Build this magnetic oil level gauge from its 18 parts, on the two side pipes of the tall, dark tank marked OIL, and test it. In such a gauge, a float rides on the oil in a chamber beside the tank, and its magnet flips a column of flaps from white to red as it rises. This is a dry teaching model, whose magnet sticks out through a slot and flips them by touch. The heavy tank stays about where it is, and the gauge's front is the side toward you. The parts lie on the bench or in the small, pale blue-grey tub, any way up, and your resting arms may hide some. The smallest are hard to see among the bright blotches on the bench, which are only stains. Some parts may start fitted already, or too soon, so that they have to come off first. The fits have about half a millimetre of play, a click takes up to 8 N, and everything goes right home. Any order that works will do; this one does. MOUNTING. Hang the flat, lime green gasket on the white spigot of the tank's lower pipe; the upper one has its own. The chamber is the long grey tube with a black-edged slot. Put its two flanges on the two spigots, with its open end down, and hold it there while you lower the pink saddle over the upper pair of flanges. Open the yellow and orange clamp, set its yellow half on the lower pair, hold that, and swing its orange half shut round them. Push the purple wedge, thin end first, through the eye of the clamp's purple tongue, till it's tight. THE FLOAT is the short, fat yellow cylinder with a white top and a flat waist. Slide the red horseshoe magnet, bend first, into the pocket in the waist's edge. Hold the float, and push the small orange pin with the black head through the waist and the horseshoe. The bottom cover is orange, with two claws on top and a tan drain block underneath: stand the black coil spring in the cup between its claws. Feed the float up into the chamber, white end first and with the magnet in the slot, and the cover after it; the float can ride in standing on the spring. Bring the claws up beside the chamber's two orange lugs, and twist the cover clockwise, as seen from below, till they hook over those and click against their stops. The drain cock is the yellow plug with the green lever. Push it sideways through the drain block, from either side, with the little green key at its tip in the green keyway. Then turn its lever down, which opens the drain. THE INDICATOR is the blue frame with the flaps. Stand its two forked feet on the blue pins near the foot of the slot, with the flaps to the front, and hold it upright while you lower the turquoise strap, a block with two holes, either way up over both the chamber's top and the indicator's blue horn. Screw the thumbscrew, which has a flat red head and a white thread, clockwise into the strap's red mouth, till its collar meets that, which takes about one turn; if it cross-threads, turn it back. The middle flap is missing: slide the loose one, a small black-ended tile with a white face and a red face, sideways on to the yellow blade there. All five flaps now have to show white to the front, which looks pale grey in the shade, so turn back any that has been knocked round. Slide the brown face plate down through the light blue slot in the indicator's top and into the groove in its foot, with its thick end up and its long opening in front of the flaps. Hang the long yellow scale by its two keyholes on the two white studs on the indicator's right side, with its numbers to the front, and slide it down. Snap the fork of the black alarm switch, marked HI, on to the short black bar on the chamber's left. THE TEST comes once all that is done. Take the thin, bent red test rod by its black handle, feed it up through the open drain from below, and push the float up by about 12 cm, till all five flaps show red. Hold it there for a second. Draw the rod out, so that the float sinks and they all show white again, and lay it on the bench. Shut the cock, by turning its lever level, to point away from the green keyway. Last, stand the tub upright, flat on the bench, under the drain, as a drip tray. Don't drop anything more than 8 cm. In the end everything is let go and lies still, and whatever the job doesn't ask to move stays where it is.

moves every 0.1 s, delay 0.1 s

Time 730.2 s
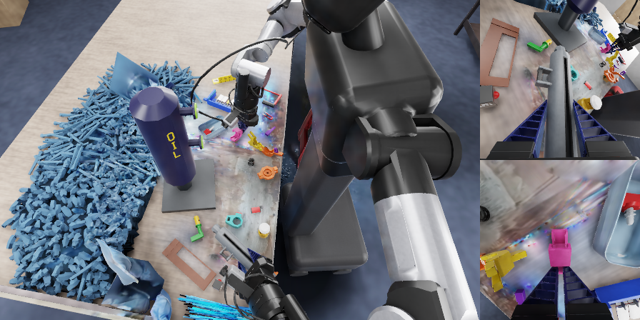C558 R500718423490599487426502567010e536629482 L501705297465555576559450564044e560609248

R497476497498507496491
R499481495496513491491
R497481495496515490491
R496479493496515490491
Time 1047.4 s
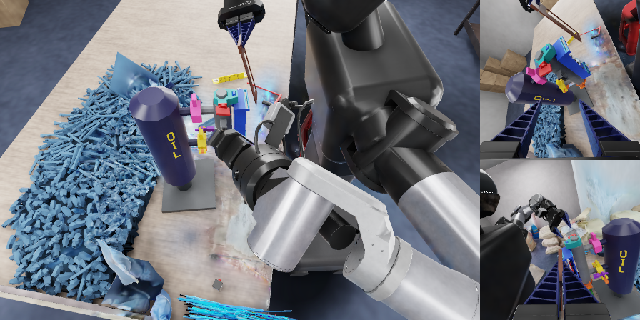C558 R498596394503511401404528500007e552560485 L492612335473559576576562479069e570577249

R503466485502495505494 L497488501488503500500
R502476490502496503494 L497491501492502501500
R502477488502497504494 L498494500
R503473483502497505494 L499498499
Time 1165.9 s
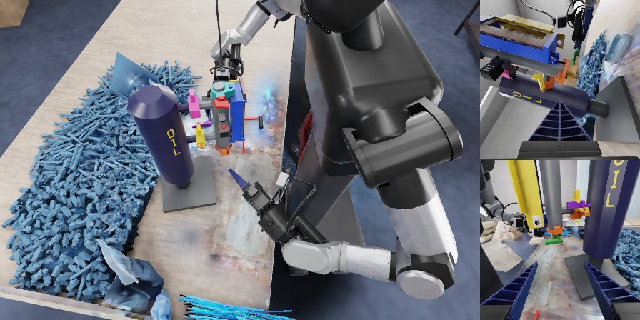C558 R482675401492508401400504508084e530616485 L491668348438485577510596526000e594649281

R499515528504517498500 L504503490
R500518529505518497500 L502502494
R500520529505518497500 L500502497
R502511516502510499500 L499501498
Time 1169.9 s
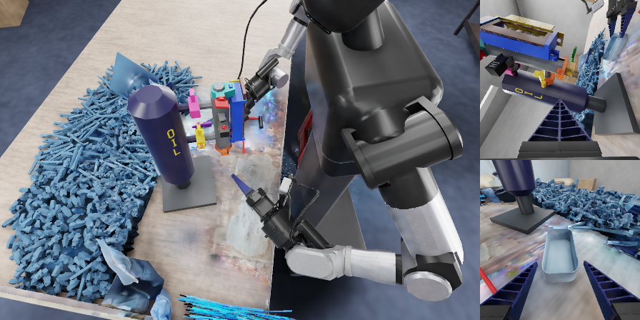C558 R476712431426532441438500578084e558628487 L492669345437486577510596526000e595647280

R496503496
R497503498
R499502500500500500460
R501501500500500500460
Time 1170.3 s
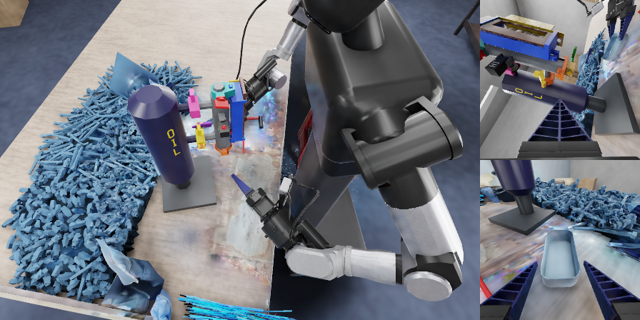C558 R475713430426532441438500578071e557629486 L492669345437486577510596526000e595647280

R501500499500500500460
R500500500500500500460
R500500500500500500460
R500500500500500500460
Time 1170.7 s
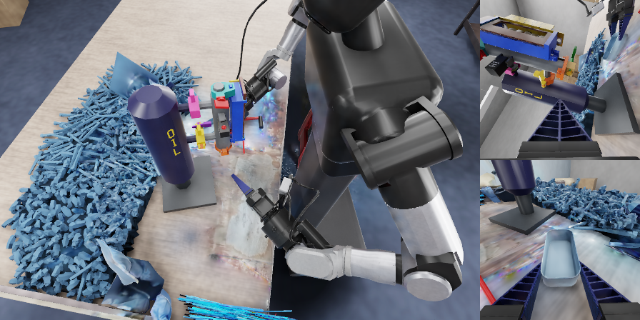C558 R475713430426532441438500578063e557628487 L492669345437486577510596526000e595647280

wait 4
R500489500500498500490
R500479499500496500490
R504479494500489500490
R508484487500483500490
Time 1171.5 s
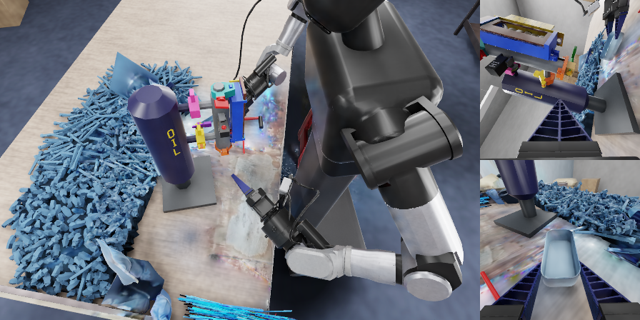C558 R475708429429532437434500575063e555624488 L492669345437486577510596526000e595647280

R511490480500481500490
R514494473500481500490
R514497469500482500490
R512498468501484500490
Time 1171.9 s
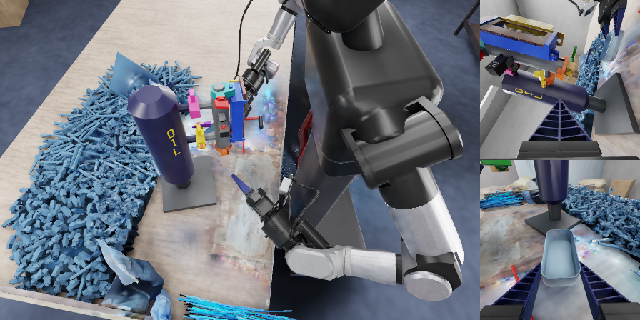C558 R481704419449532420416500554063e546619489 L492669345437486577510596526000e595647280

R508499475500489500490
R506500473499489500490
R506502468500486500490
R503500470500487500490
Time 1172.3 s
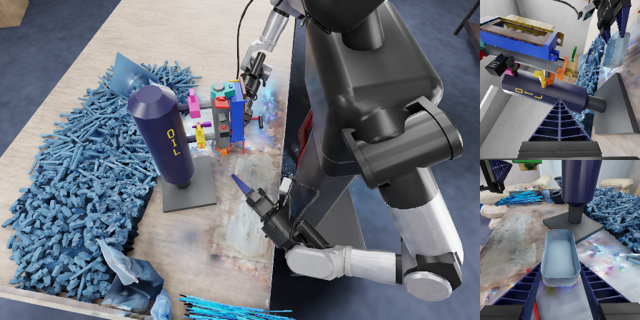C558 R485704407465532412407501537063e539621487 L492669345437486577510596526000e595647280

R501502471500488500490
R501504468500486501490
R500502471500488501490
R498504477501489500490
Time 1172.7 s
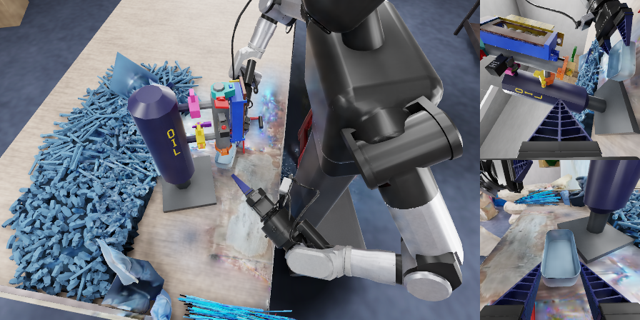C558 R486705393484532407402500517063e528624481 L492669345437486577510596526000e595647280

R498506479500488500490
R497505480500490501490
R497505486501493500490
R498504489500493500490
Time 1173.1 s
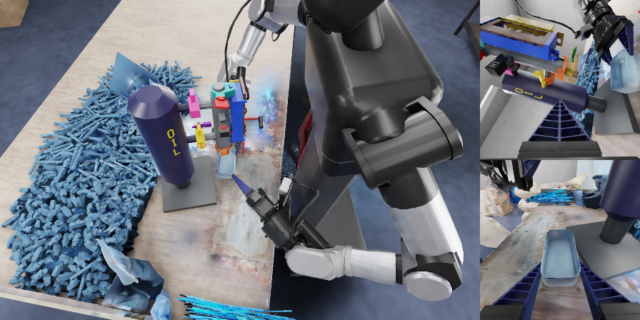C558 R486707384497532405400500503063e520627474 L492669345437486577510596526000e595647280

R498505491500493501490
R498505493501494500490
R498503495501495500490
R498503496500496500490
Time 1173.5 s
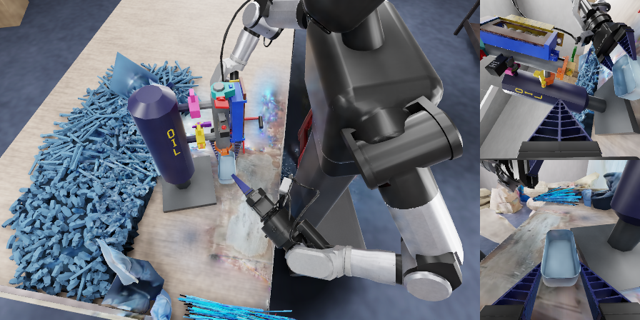C558 R485709381505532405400500495063e516629469 L492669345437486577510596526000e595647280

R499503496500497500490
R499503496500496500490
R499502495500496500490
R498502497
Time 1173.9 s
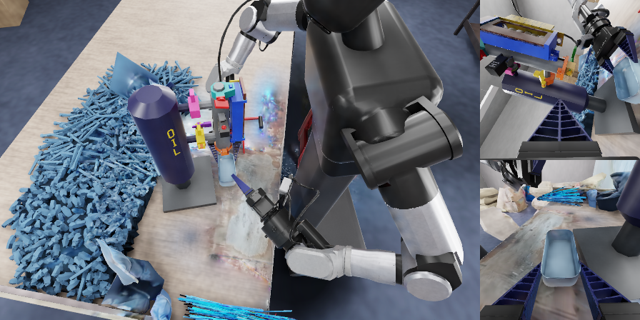C558 R485710379511532406401500489063e513630466 L492669345437486577510596526000e595647280

hold
hold
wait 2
R500503499500498500490
R500505498
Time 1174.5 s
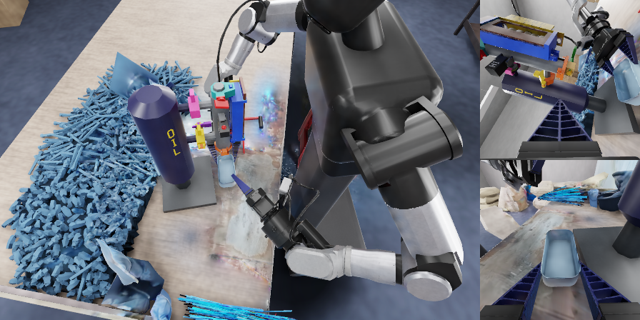C558 R485710379512532406401500487063e512631463 L492669345437486577510596526000e595647280

R499506497500498500490
R500506498500497500490
R499503499
R499503500
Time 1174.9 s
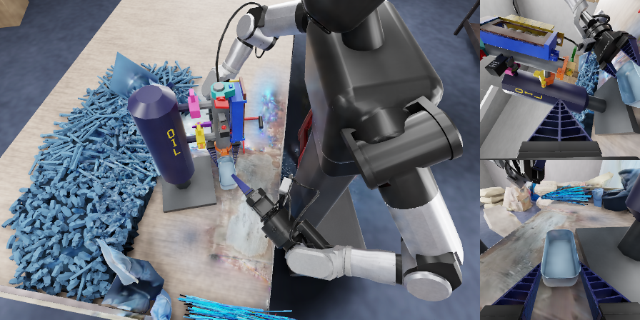C558 R485712377515532406401500484063e511633460 L492669345437486577510596526000e595647280

R500504499501498500490
R500503498
R498501500
hold
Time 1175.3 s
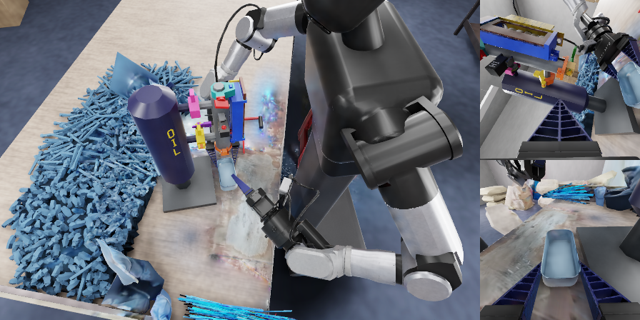C558 R485713377517533407402500482063e510634458 L492669345437486577510596526000e595647280

hold
hold
R501500500500500500514
R501500500500500500511
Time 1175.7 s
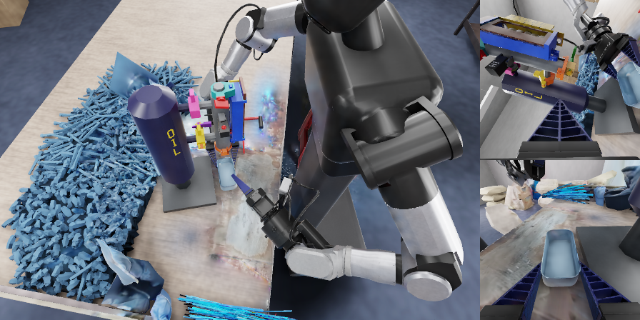C558 R485713377517533407402500482063e510634458 L492669345437486577510596526000e595647280

R500501500500500500509
hold
hold
hold
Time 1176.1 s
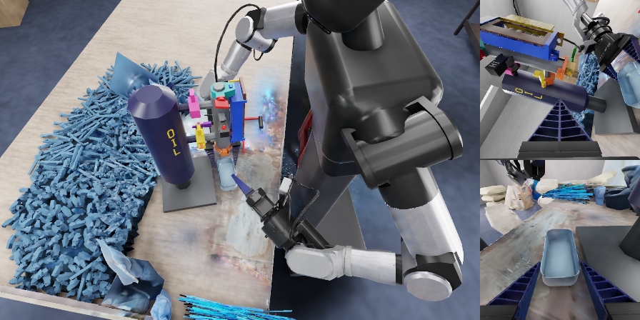C558 R485713377517533407402500482072e511633459 L492669345437486577510596526000e595647280

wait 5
R498496511
R497493521
R493491531
R493490534
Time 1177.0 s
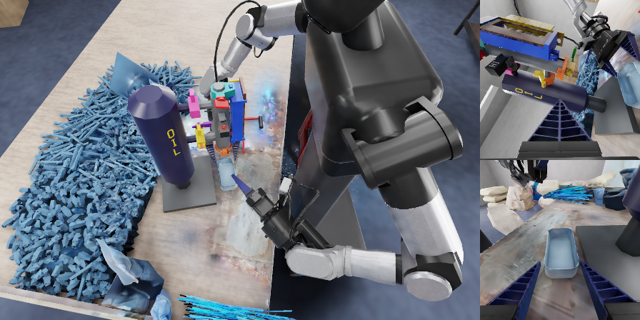C558 R484711382518532407402500481072e511632460 L492669345437486577510596526000e595647280

R494493528
R495492524
R497490523
R496491523
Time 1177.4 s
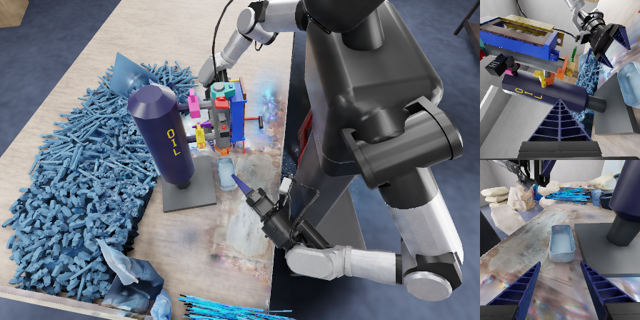C558 R483708393518532407402500481072e512629464 L492669345437486577510596526000e595647280

R497492517
R498494514
R498495511
R498495509
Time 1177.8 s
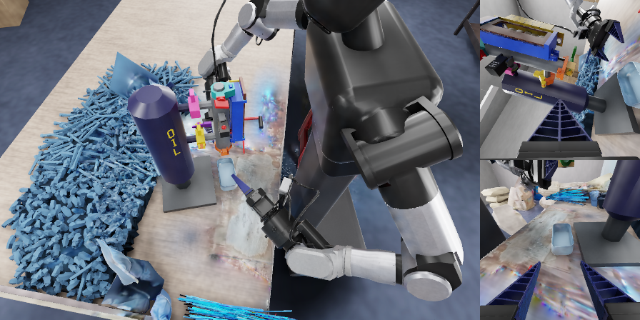C558 R482705400517532407402500482072e513627467 L492669345437486577510596526000e595647280

R498496508
R498496507
R498497506
R498497506
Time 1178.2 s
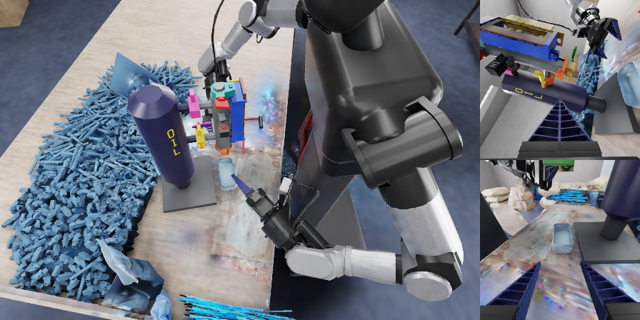C558 R482703403517532407402500482072e513626468 L492669345437486576510596526000e595647280

R498496506
R498497505
R499499503
hold
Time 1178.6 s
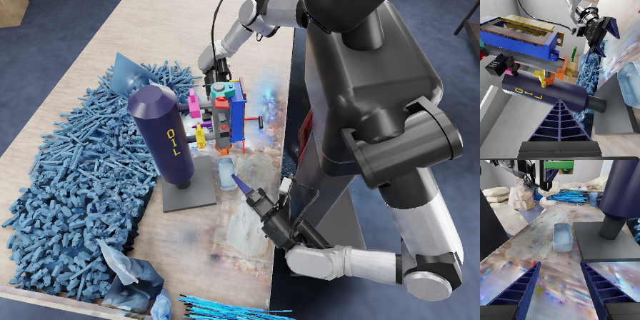C558 R482702404517532407402500482072e513626469 L492669345437486576510596526000e595647280

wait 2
L502500496499500500540
L504500492499500500540
L503499494500500501540
L502499495500500501539
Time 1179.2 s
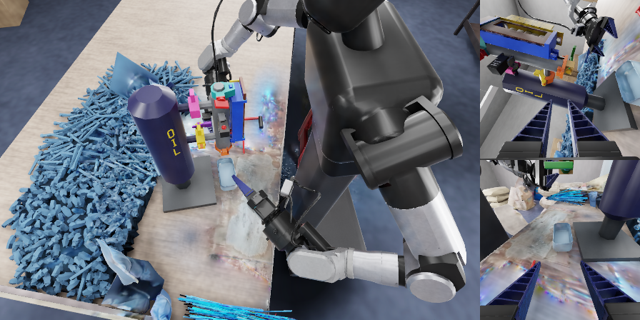C558 R482702405517532407402500482072e513625469 L494669343437486577510596525043e596646279

L502500494500500500526
L503500493500500500512
L503500494
L502500494
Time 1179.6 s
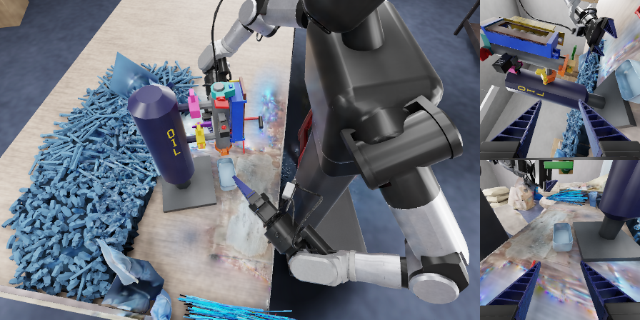C558 R482702405517532407402500482072e513625469 L495669341437486577509596525069e597645278

L502500494
L502501495
L501501497
hold
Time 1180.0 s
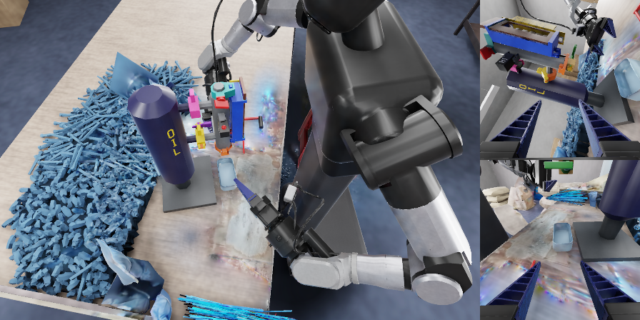C558 R482702405517532407402500482073e513625469 L495669339437486577509596525069e597645278

hold
hold
hold
hold
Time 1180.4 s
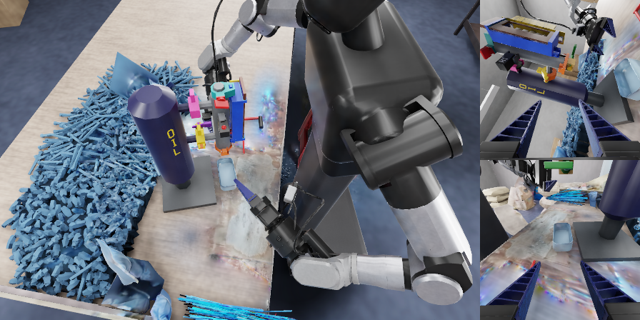C558 R482702405517532407402500482073e513625469 L495669339437486577509596525069e597645278

hold
hold
hold
hold
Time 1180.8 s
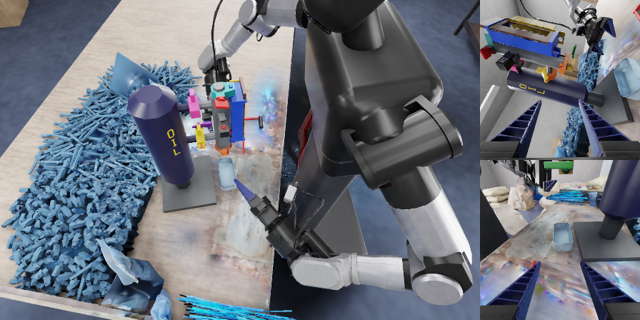C558 R482702405517532407402500482073e513625469 L495669339437486577509596525069e597645278

hold
hold
hold
hold
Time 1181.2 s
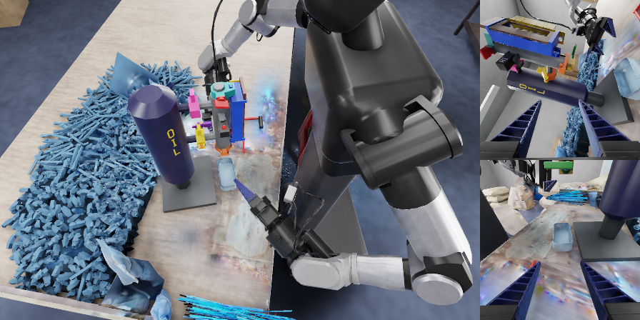C558 R482702405517532407402500482073e513625469 L495669339437486577509596525069e597645278

done
